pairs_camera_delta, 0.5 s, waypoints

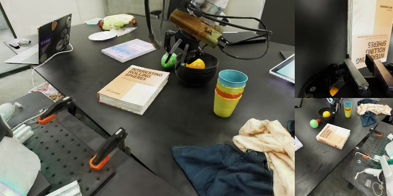R 88 -121 616, -36 64 68, -82 -56 9, 39. Camera 401, -2 -81 -59

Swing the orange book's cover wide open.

position x=-15 y=+6 z=-7 rotation rx=+2.3 ry=-1.1 rz=+1.9 grip=-1
